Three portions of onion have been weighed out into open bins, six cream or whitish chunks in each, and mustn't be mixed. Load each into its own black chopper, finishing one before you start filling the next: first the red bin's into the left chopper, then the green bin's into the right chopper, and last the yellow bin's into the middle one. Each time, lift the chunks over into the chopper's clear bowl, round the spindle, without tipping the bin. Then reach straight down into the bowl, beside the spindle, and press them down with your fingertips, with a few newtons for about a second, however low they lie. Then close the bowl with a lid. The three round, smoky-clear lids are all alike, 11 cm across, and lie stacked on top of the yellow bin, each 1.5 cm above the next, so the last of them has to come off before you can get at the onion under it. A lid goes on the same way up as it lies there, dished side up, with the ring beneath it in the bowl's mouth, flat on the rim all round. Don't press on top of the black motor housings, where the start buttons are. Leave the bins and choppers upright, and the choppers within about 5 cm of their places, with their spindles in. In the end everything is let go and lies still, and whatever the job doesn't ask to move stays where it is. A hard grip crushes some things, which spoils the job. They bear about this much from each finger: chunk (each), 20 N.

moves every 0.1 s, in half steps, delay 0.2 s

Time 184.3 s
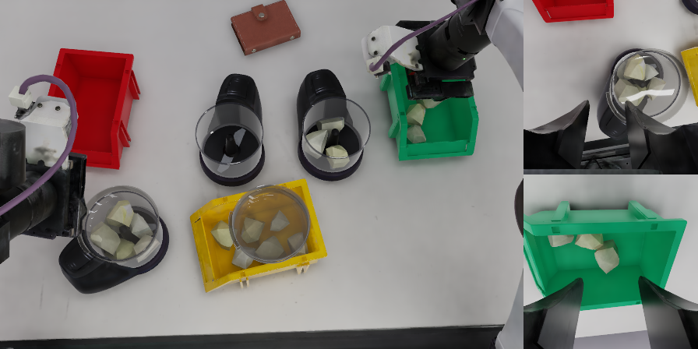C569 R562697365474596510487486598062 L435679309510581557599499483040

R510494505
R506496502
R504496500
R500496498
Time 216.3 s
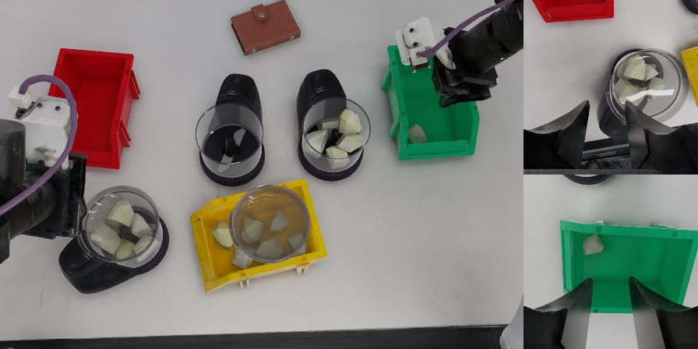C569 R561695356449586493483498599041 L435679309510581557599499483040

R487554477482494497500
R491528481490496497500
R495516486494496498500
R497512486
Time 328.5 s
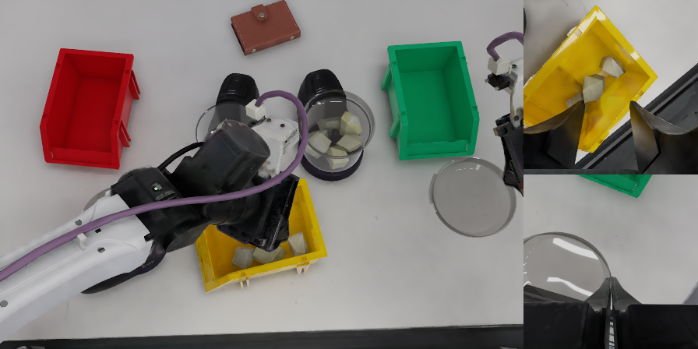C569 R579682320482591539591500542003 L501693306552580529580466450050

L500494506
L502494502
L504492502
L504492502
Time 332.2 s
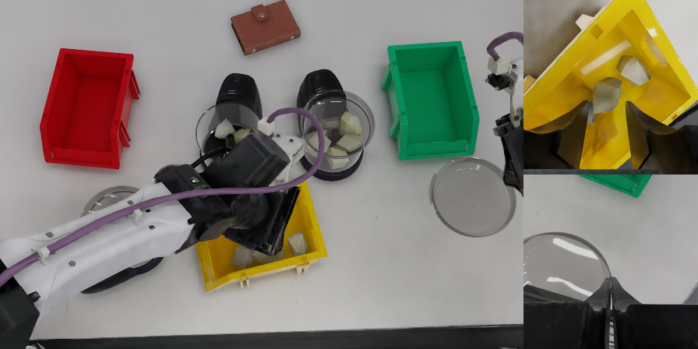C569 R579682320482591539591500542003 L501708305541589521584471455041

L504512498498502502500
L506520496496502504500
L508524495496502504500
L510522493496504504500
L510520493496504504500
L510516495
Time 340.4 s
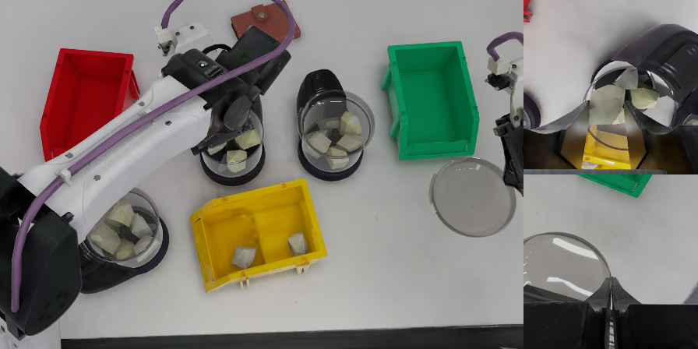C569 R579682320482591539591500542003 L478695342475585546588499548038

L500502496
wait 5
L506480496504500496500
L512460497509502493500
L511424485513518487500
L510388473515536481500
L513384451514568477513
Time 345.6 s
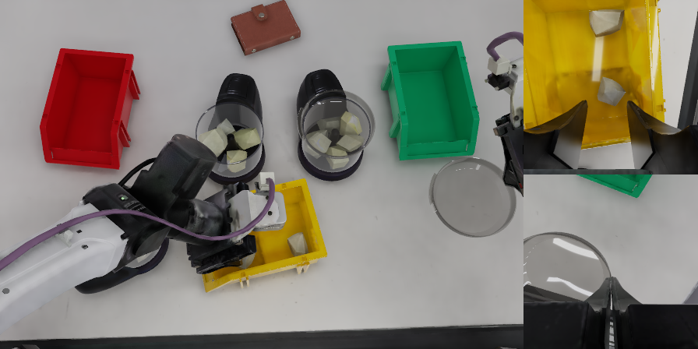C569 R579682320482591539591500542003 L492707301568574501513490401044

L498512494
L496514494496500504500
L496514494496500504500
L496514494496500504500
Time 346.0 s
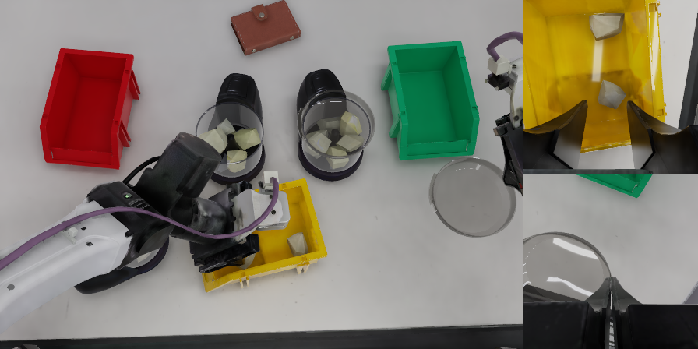C569 R579682320482591539591500542003 L492706301568574501512490401044

L496512494
L496508494
L496504496
L496504496
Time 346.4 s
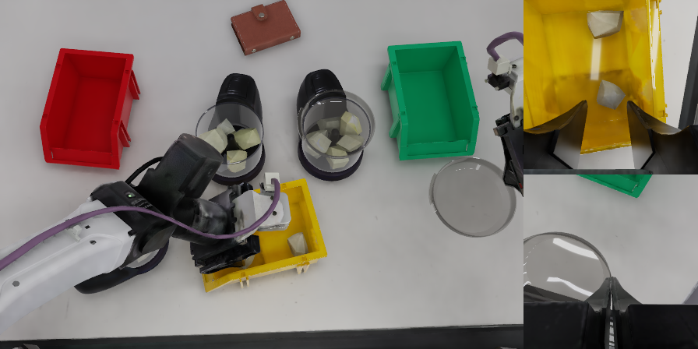C569 R579682320482591539591500542003 L492708301567574500512489401044

L496504498
L496504498
L496504498
L496504498
L496504498
L496504498
L496504498
L496504498
L500510496498500504500
L502516494496502504500
L504522494494502506500
L506526494493502508500
L508524497494502506500
L510520499494502506500
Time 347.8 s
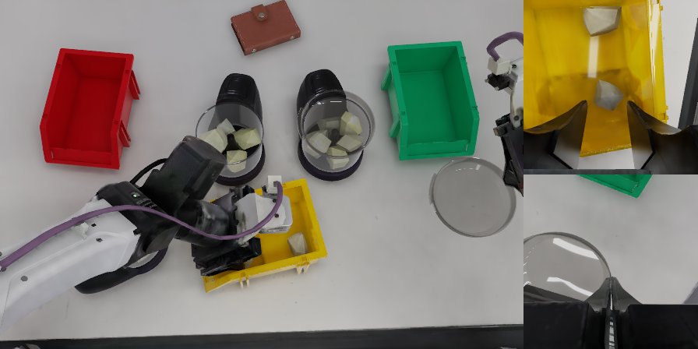C569 R579682320482591539591500542003 L492710300565576497512487402044

L512514503
L514512505496502504500
L514502507
L515494509
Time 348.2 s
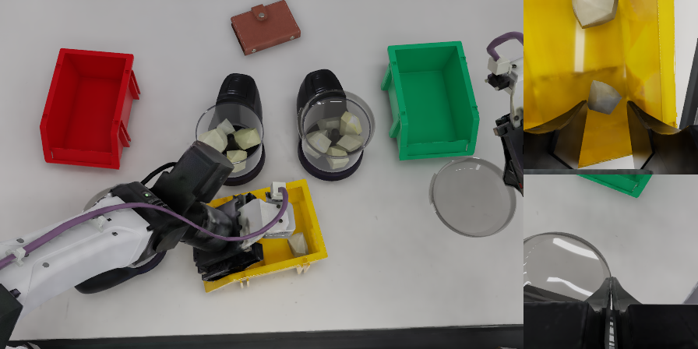C569 R579682320482591539591500542003 L492715298562578493512482402044

L514492507
L512492505
L512492505502502498495
L512492505502502498495
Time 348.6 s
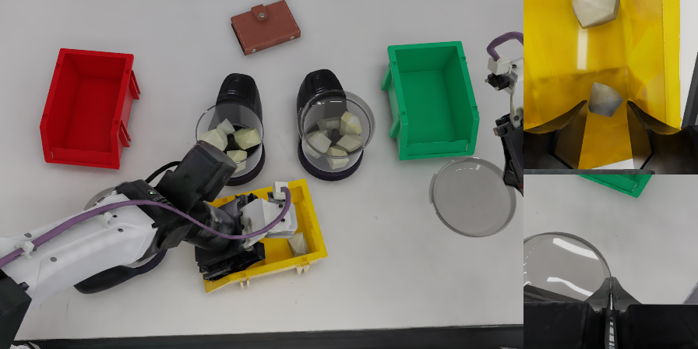C569 R579682320482591539591500542003 L492716298561579493512482402043

L512492505502502498492
L507492509502500498492
L504494506502498498492
L500498502500498500492
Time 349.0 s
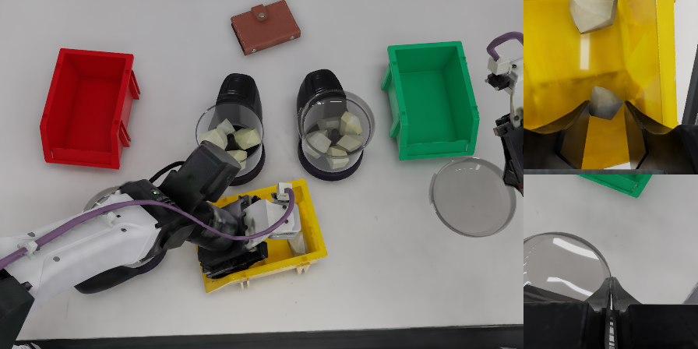C569 R579682320482591539591500542003 L494715298561578492510482402036

L498500502500498500495
L498500502500498500495
L498500502500500500506
hold
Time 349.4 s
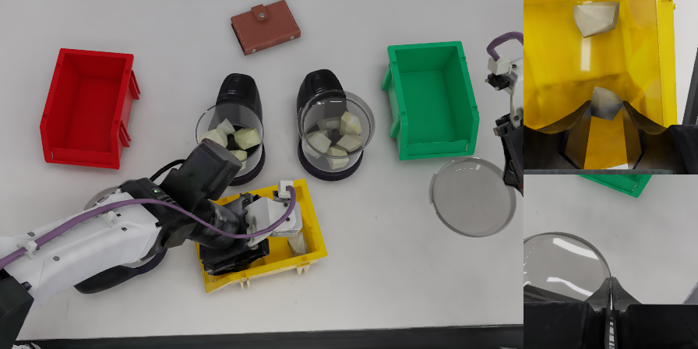C569 R579682320482591539591500542003 L494715299562578493510483402034

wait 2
L498484504504498496500
L497468510509496493500
L489440511517494485500
L481412515525492480500
L473382514528488476500
L463374508525488480500
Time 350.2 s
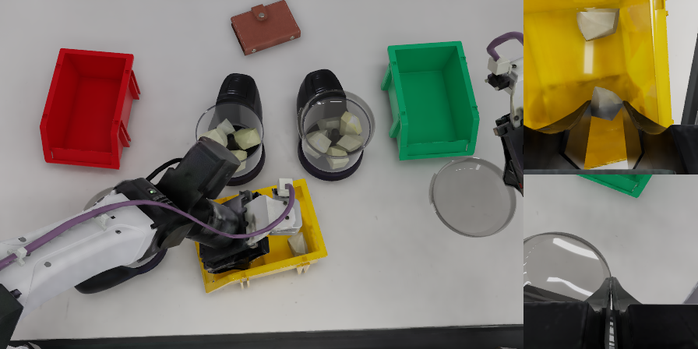C569 R579682320482591539591500542003 L495710300565576496510486401034

L462384524510476497500
L465392544493464512500
L466422598480438529500
L459454636473416540500
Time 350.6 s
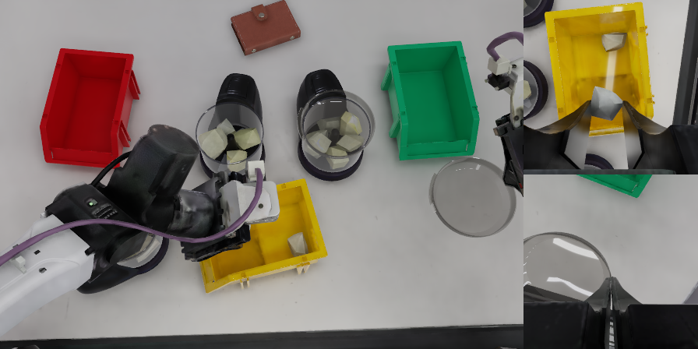C569 R579682320482591539591500542003 L492689303573568511516499401034

L444498651467400548500
L432518650465392552500
L434530618471406546500
L442532588477422541500
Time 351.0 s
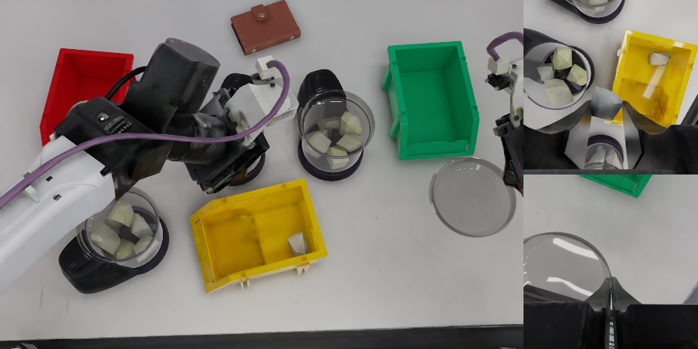C569 R579682320482591539591500542003 L491679325555579527549496413034

L451540543482450531500
L461542515484468523500
L468528502489482513500
L476512502495488508500
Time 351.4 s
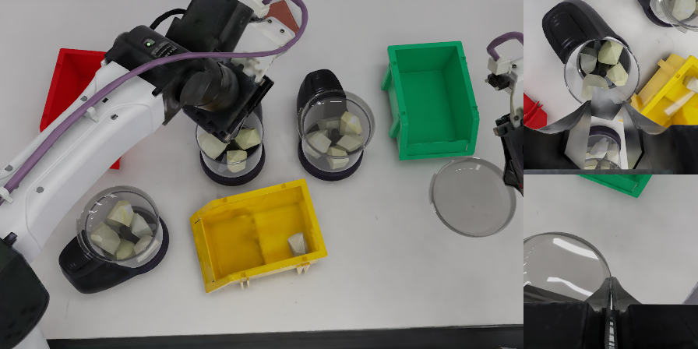C569 R579682320482591539591500542003 L486684339529590532575499434034

L482502507500492504500
L485500509502494504500
L488500507502494502500
L486500507502494502500
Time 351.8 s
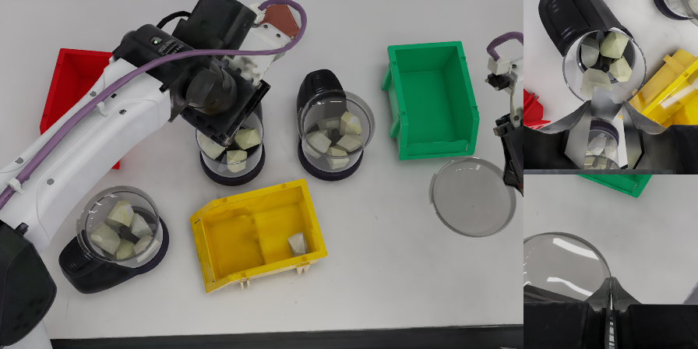C569 R579682320482591539591500542003 L484686338525592530578499437034

L488500507
L492500505
L496500502
hold
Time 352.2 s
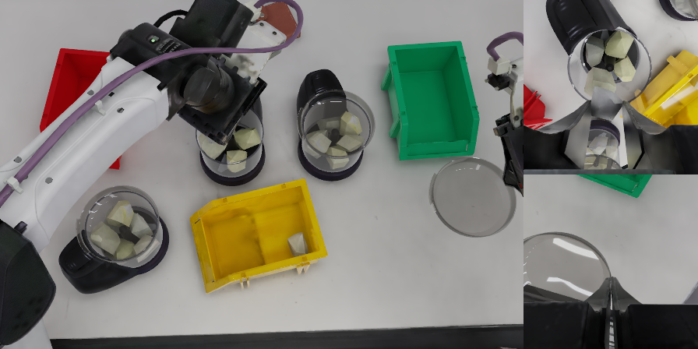C569 R579682320482591539591500542003 L483686339524592530579500439034

hold
hold
L504496500502494496500
L508490503507488492500
L511482511515470485500
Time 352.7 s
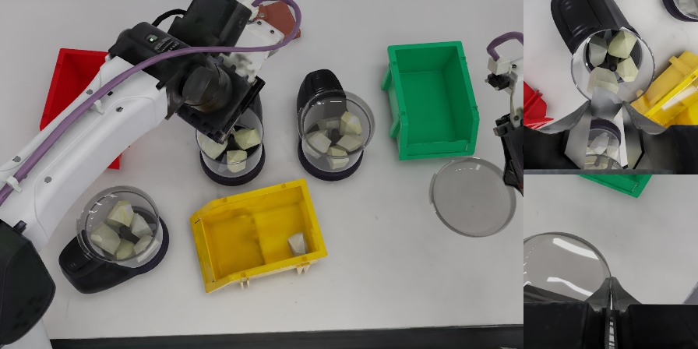C569 R579682320482591539591500542003 L483686340523592531580500440034

L513476519526454476500
L516472525532436466500
L522464535541424459500
L531468544541420453500
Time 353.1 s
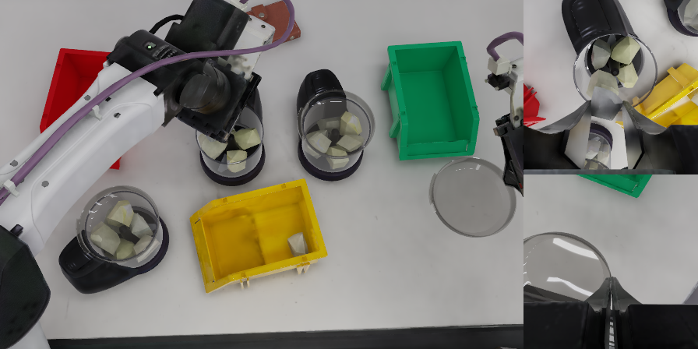C569 R579682320482591539591500542003 L482687341522590537588499452034

L535478546541420453500
L531484544537430456500
L525482540533438460500
L520482531526458470500
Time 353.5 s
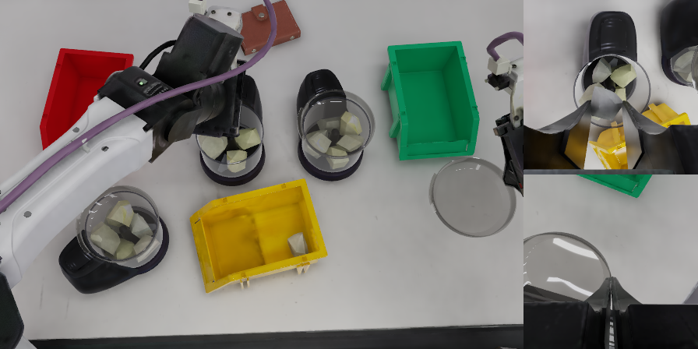C569 R579682320482591539591500542003 L484686344518580558598489485034

L517484523519474479500
L513484515515486487500
L512486507512494493500
L510488503508496497500
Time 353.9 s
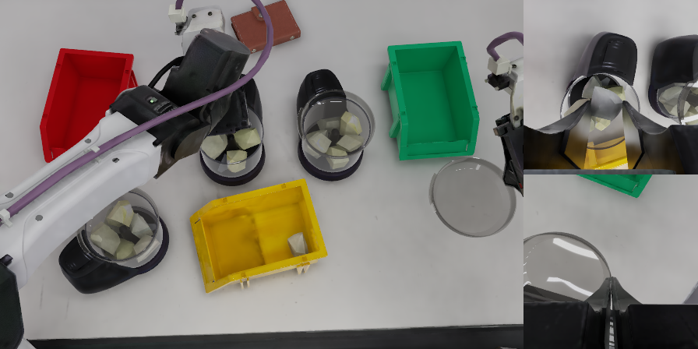C569 R579682320482591539591500542003 L485688348513573567597478505034

L508492499508498499500
L508492497506500498500
L508492497506502498500
L506492496
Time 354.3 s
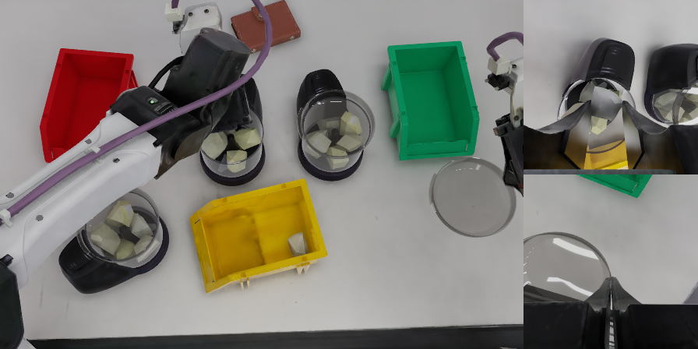C569 R579682320482591539591500542003 L485687349513571569597476507034

L504492498
L502490500
L502490502
L500496500
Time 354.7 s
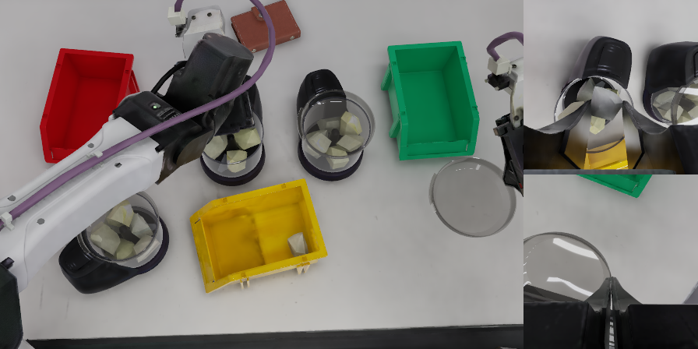C569 R579682320482591539591500542003 L486687348513570570597476506034

hold
hold
hold
hold
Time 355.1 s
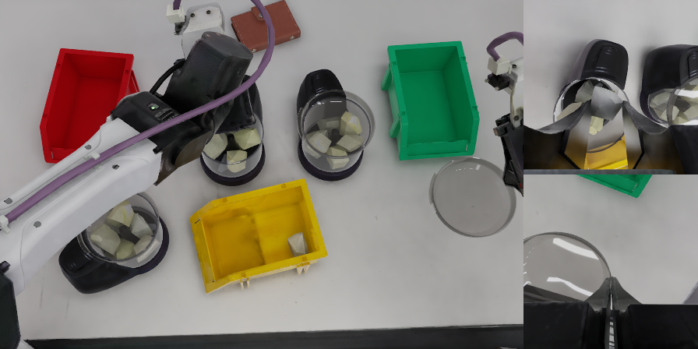C569 R579682320482591539591500542003 L487686349514569571597475506034

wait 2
L500512498498500504500
L500524496494500504500
L500534496492500505500
L500546498490500507500
L500556500487500509500
L500566500485500511500
L498570504485498511500
L497566508485498511500
L499558508487498509500
L499550508490498507500
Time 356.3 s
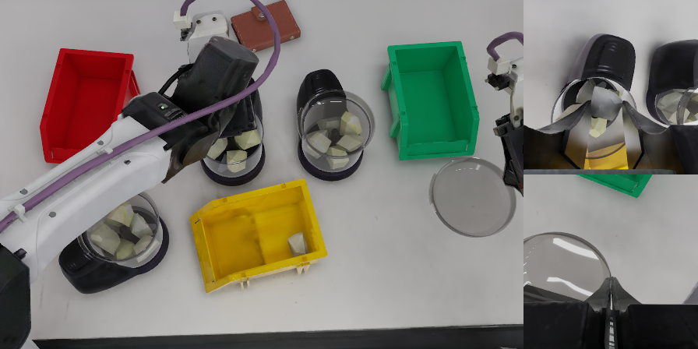C569 R579682320482591539591500542003 L487691348512572568597478507034

L499534510494498506500
L499522510
L499516510496498502514
L499516510496498502508
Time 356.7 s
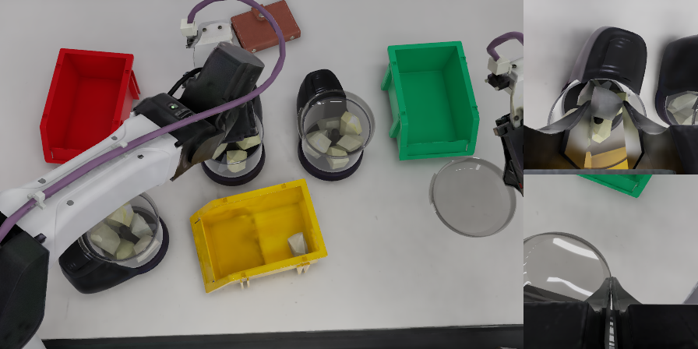C569 R579682320482591539591500542003 L487697348510575565598481507034

L499516510496498502506
L500518506
L502516506
L502506506
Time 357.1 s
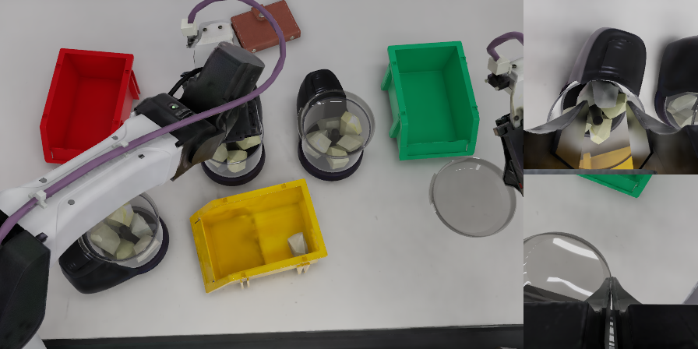C569 R579682320482591539591500542003 L487697348510575565598481507042

L502494506
L502488504
L500492502
hold
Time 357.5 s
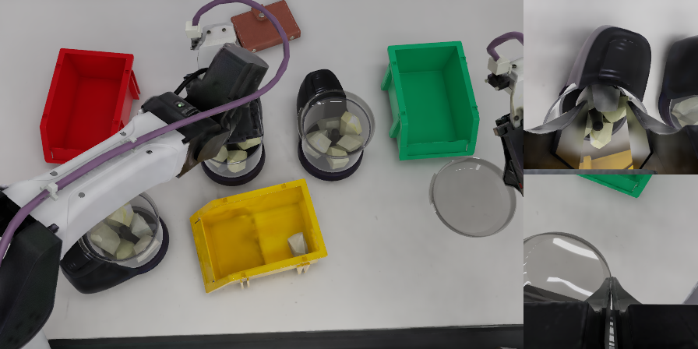C569 R579682320482591539591500542003 L487699349509576564598483508042

hold
hold
hold
hold
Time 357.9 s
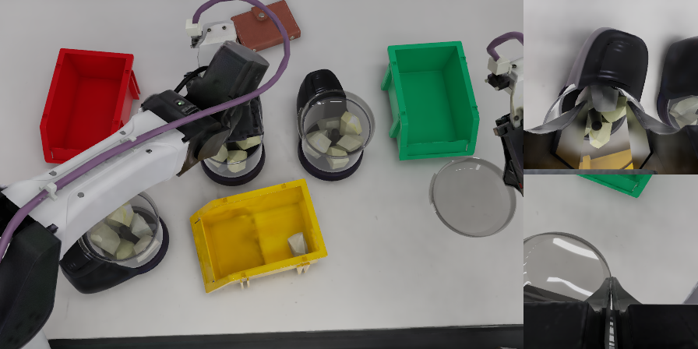C569 R579682320482591539591500542003 L487699349509577564598483508042

L498484496504500498500
L499470490506502496500
L501422480513502489500
L504376468517502479500
L523380419506504464500
L542408374493506453500
L565470332473510450500
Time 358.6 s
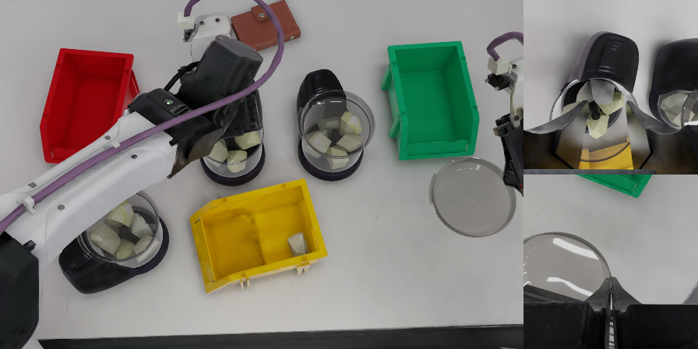C569 R579682320482591539591500542003 L487689348512573568597477508042

L574524310455512453500
L572558316444510460500
L567566328442506466500
L552580373449504483500
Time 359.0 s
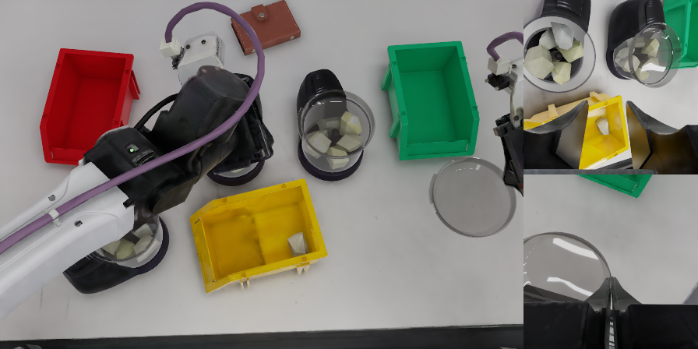C569 R579682320482591539591500542003 L496678328532571563589454506042

L538592412458502497500
L521584451470502506500
L512584471477502511500
L504562476483504509500
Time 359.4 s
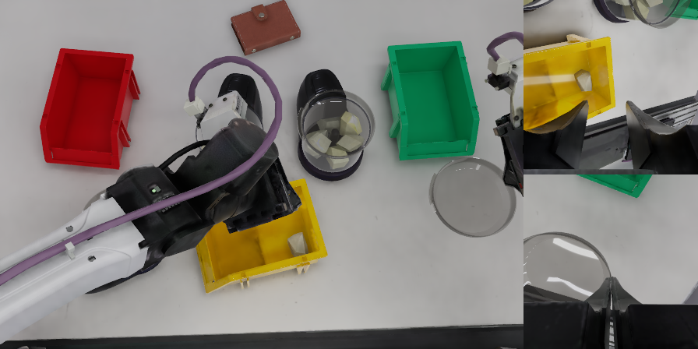C569 R579682320482591539591500542003 L504685311541579547584448515042

L501538478490504505500
L499526478494504504500
L499526478494504504500
L499526480494506504500
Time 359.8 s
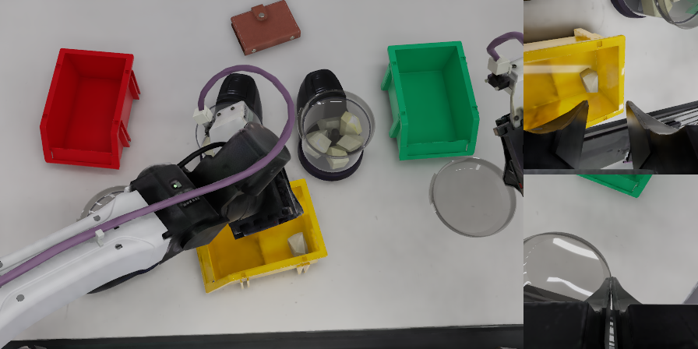C569 R579682320482591539591500542003 L505691310538582542585451519042

L499526480494506504500
L499524480494506504500
L499522486496504504500
L501512492
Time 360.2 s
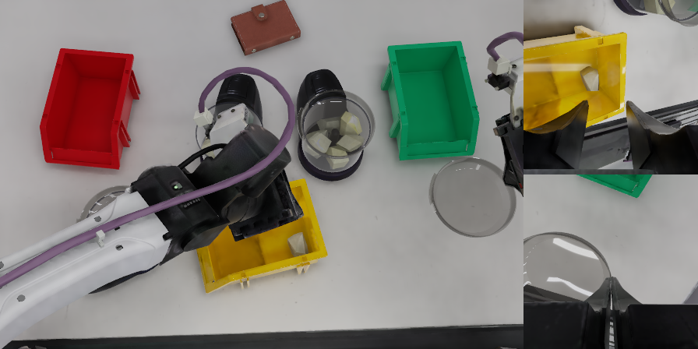C569 R579682320482591539591500542003 L505692309538583541586452519042

L500504498
hold
hold
hold
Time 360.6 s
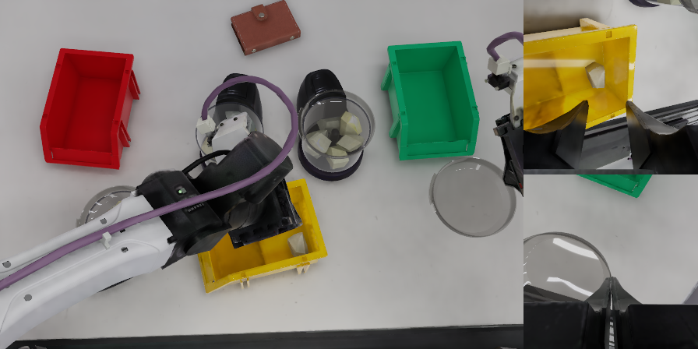C569 R579682320482591539591500542003 L505695307537584539587453519042

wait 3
L502516502498500502495
L504532502495500508495
L510562499489502513494
L514584495485504519500
L516570495487504517500
L520544499491504511500
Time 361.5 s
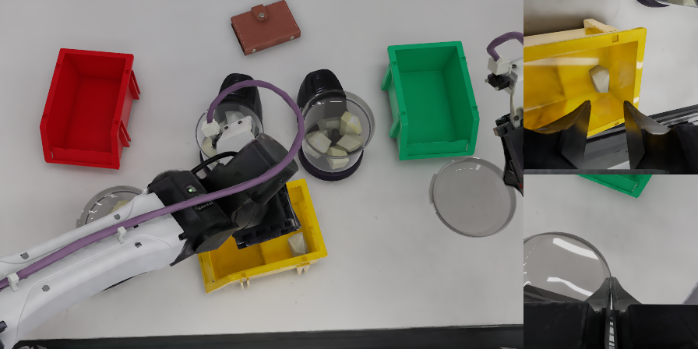C569 R579682320482591539591500542003 L505701307534587536589458520036

L522504507
L523482514504502494500
L521474515504500494500
L519474513504500494500
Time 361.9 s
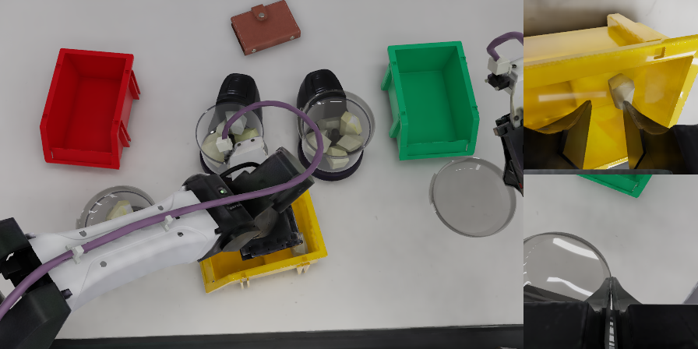C569 R579682320482591539591500542003 L505712305526592529592468521035

L517476513504500494500
L517476513504500494500
L513478511
L508486507
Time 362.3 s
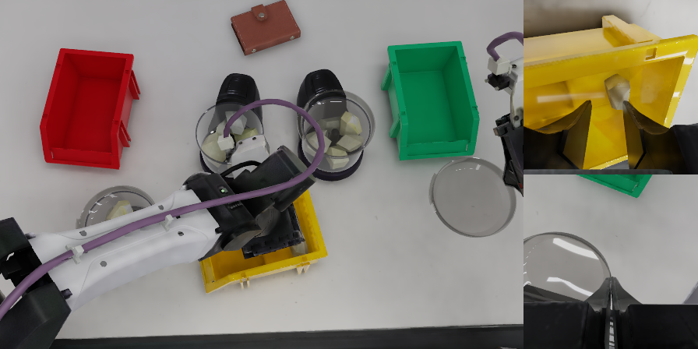C569 R579682320482591539591500542003 L506711305527592529592466520035

L502494500
hold
hold
L500506498498502502500
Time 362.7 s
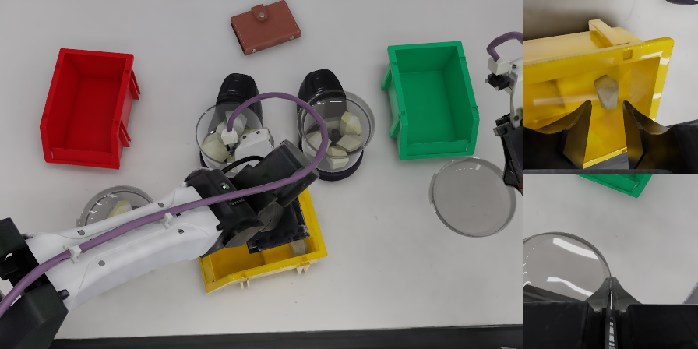C569 R579682320482591539591500542003 L508709307529591531591464520035

L504514498496502504500
L506522496496502506500
L508532495493504508500
L505540490493504510500
L503540490493504510500
L503534492493502510500
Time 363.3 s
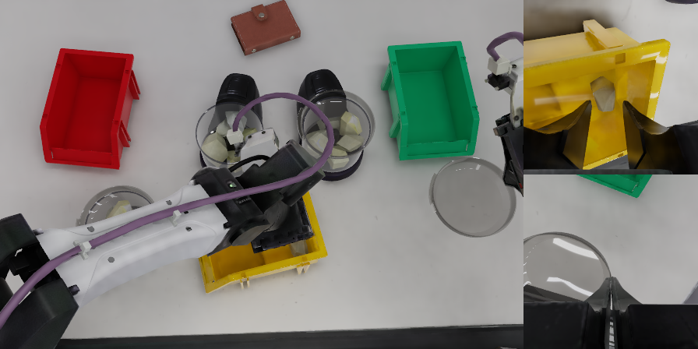C569 R579682320482591539591500542003 L509710307528591530592465519035

L504530494495502508500
L502524496496502506500
L498518496498502506500
L496514496
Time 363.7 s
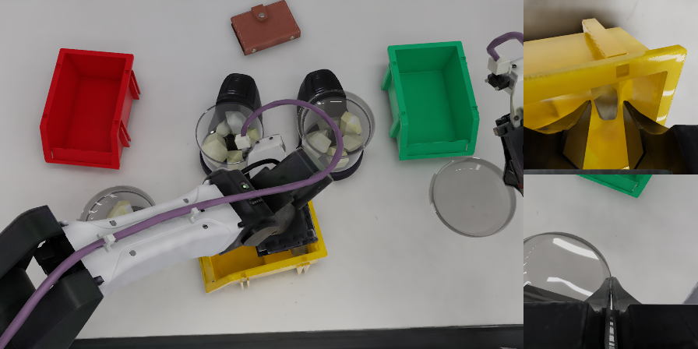C569 R579682320482591539591500542003 L510714306526593527593469519035

L496510498
L496510498498500504495
L496510498498500504495
L496510498498500504492
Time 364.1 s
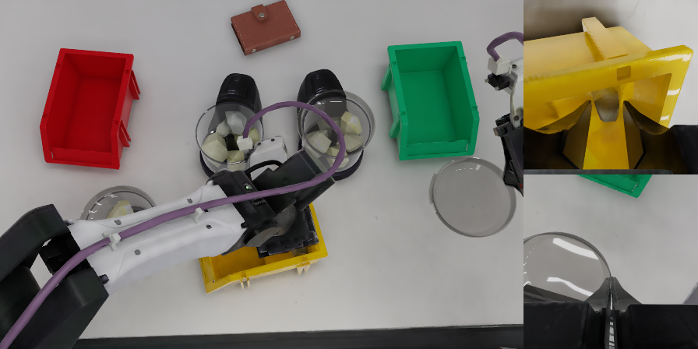C569 R579682320482591539591500542003 L511715306525593527593469519035

L494508498498500504492
L494506498500500502492
L496502498500500502492
L496504498500500502495
